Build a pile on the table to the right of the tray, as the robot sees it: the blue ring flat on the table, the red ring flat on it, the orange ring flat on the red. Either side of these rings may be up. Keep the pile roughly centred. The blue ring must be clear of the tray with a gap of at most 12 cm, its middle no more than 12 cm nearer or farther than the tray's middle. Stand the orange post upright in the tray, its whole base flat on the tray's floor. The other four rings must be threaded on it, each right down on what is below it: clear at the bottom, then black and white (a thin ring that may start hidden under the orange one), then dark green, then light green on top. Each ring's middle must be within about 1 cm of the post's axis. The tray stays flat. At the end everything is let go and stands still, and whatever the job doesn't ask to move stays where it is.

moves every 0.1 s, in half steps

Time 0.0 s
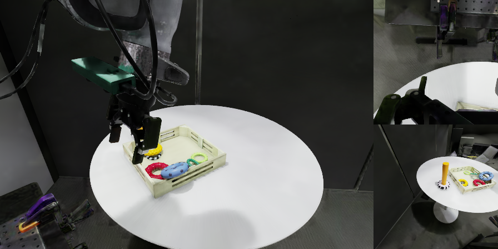C529 R470569337473595482430494571088e389458301

R507508515499496497462
R514516528498492493462
R527528551496484488465
R536538567493478483475
R538540568491478482483
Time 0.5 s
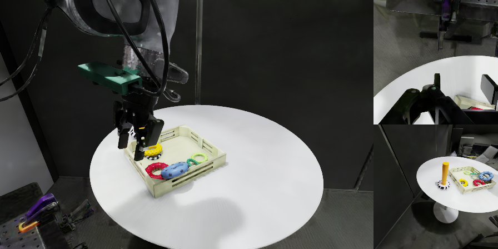C529 R472573344480596480424498565053e391458303

R543540572488478481493
R549540574488478479500
R556540578486478478500
R546530562489484482500
R548530565489484483500
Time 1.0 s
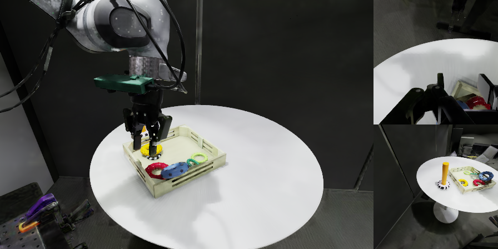C529 R478581356493596472416510553050e398459312

R551532568489482482500
R556536576488480481500
R546530564489484483500
R546534569489484483500
R551534573487482483500
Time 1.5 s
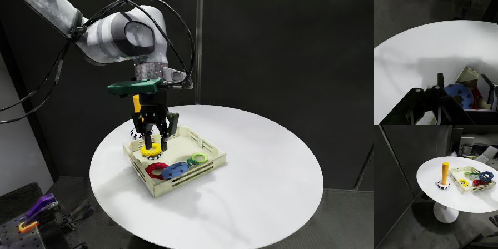C529 R484587368506594466411521541050e404462321

R554538582486480480500
R545530566488486485500
R543530565490488486500
R544528562490488486500
R545524560490488486500
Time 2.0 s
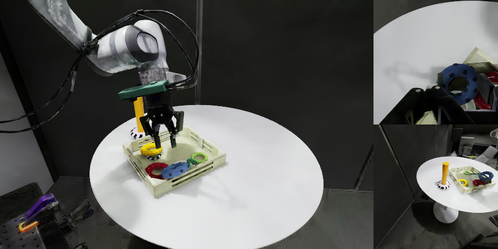C529 R489593378517590460409530529050e410467330

R538520551491490489500
R533518545493492489500
R531514538493492489500
R529510533493494489500
R526506530494496492500
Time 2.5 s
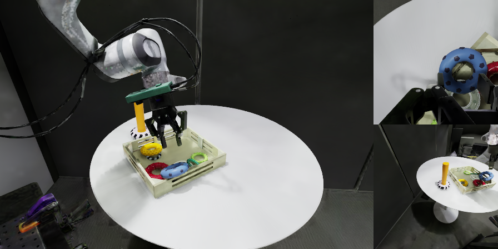C529 R492596385523588458409534523050e414471336

R523504527494496492500
R519502519496498494500
R517500518494498494500
R517500518494498494500
R517500518494498492500
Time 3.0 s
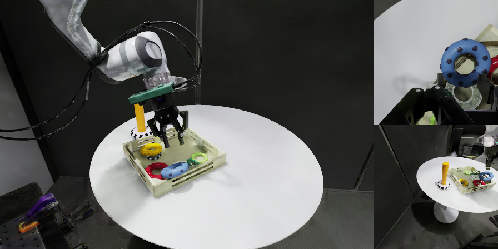C529 R494598388526587457409536519050e415473339

R514500513494500494500
R512498508496502494500
R511494506496502494500
R511492504496502494500
R510490501496502494500
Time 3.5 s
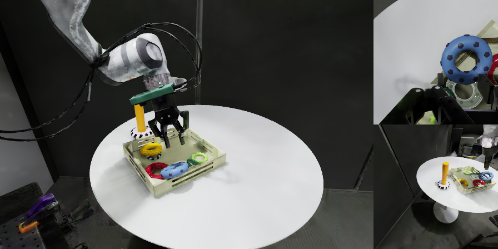C529 R495599390527586457409537518050e416474340

R510492501496502494500
R508494503
R504496501
hold
hold
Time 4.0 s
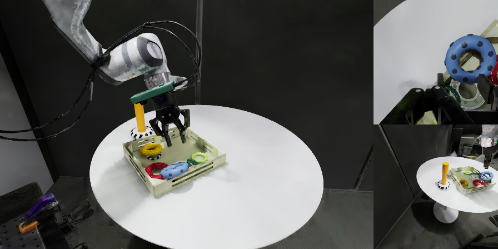C529 R496598390529585455410540518050e416475341

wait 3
R505514491
R510528482
R516548472
R521560465503500499500
R522564465
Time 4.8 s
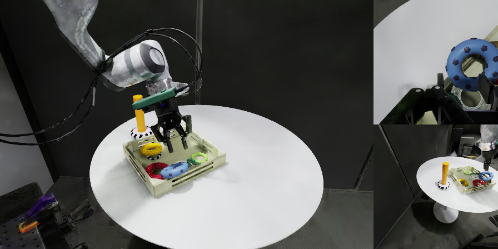C529 R497602387529584453410541518050e418476342

R517550474507498498500
R513542479507498498500
R512534483507498498500
R510530484507498498500
R509528486508498501500
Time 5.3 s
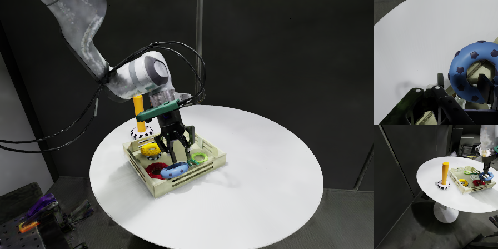C529 R500610383530583453411542518050e421479344

R507528486508498501500
R506522489508498501500
R506522489506498500500
R506522489506498500500
R506522489506498500500
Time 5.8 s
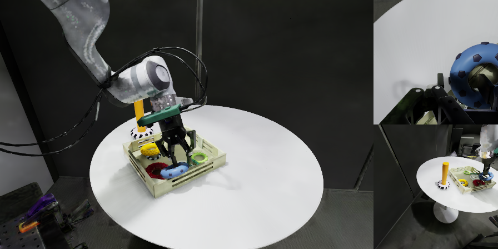C529 R501613381529583453411542517050e422480344

R505518491508498501500
R504514493508498501500
R504510495508498501500
R501508496506498500500
R501508496506498500500
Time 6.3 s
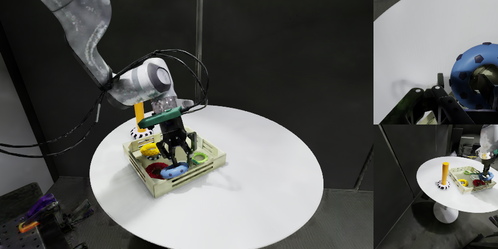C529 R502614381529583453411541518050e422480344

R501508496506498500500
R501506496506498500500
R499502496
hold
R498494499
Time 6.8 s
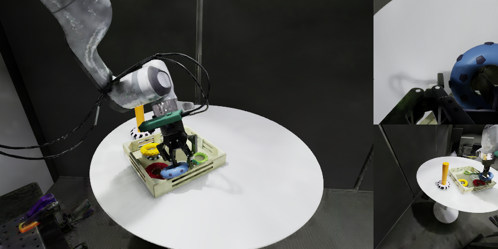C529 R502616380529585456410541518050e423480344

R498492499
R498492499
R498492499
R498496499
hold
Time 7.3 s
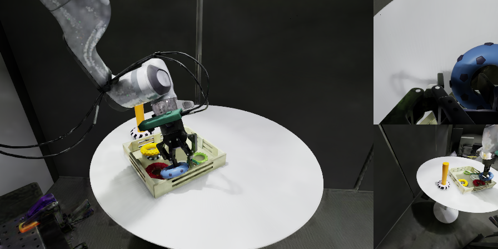C529 R502615380530585456411541518050e422480344

hold
hold
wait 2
R500500500500500500460
R500500500500500500460
R500500500500500500460
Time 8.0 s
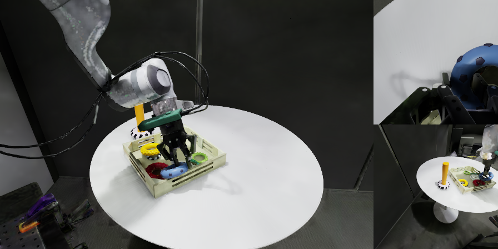C529 R502615380530585456411541518033e422479343

R500500500500500500463
R500500500500500500470
R499500502500500500471
R499500502500500500471
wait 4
R504484501
R506468502
R527454503504492508490
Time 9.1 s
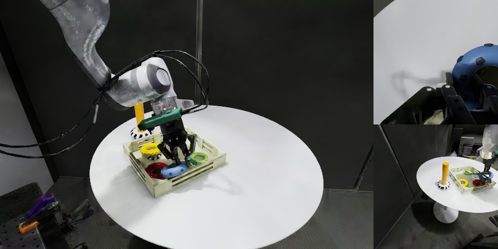C529 R503613381530585457411541518029e422479343

R546444501509486518490
R570454494514478526490
R586468489519476532490
R573486491516480527490
R574498494519478525490
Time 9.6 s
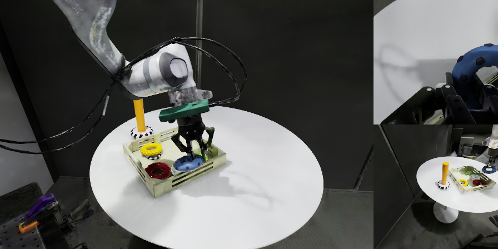C529 R514605378525591465405530510029e425477336

R577508499520476528490
R570512505519478525490
R582522503521476526490
R590530503523472525490
R575532509520476522490
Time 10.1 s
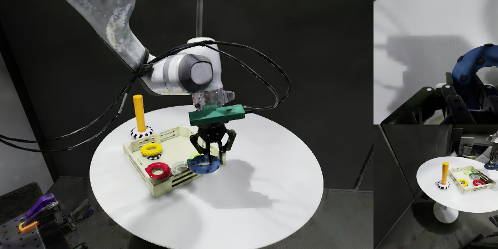C529 R527604374515597479401514496029e433480330

R571552508522474522490
R566568510526470524490
R550586513528472522490
R540590514525476519490
R529584514522482516490
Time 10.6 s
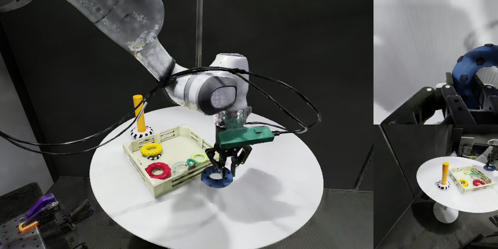C529 R535615371505600492402504482029e444488326

R520564522517488512490
R518552523514492507490
R516542522511494506490
R514538520509496505490
R513536517509498505490
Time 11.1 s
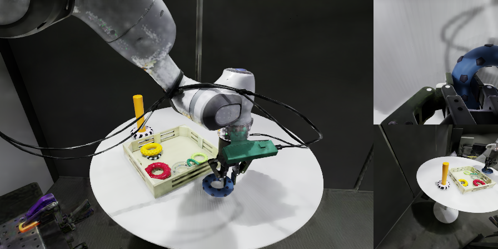C529 R536622372502600496403501477029e448493325

R514534515509498503490
R512530515509498503490
R513528513508498503490
R513530513508500503490
R513530513508500503490
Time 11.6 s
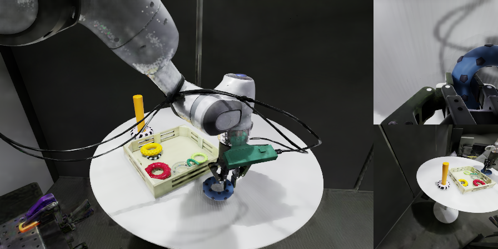C529 R537626372502600497403501476029e450495325

R513526513508500503490
R511520512507500504490
R511516512505500504490
R511514512505500504490
R509512510
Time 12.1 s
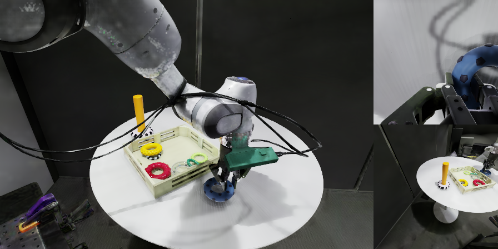C529 R538627373502600499403501476029e451496325

R504510506
R501506503
hold
R496498501
R496496499
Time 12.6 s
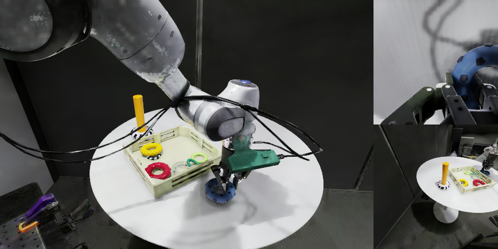C529 R539629374501600500403501476029e452498325

R494496498
R495496496
R497496497
R497496497
R499496497
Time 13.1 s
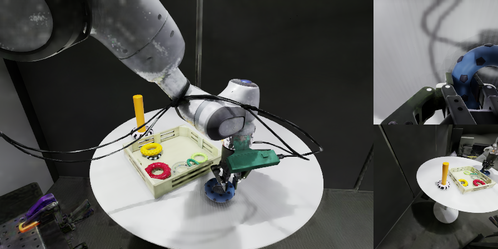C529 R538629374500600500403500476029e452498325

R498496499
R498496499
R498496499
R498496499
R498496499
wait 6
R496502499500500500518
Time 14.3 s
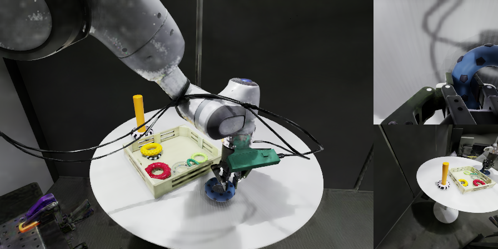C529 R538628374500600500403500476029e452498325

R496502499500500500518
R497502497500500500518
R499502497501500498511
hold
hold
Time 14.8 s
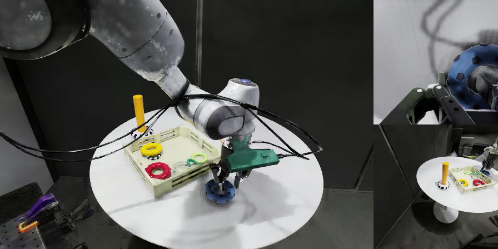C529 R538628374500600499403500476047e452498325

hold
hold
R504500499
R504502499
R504502499
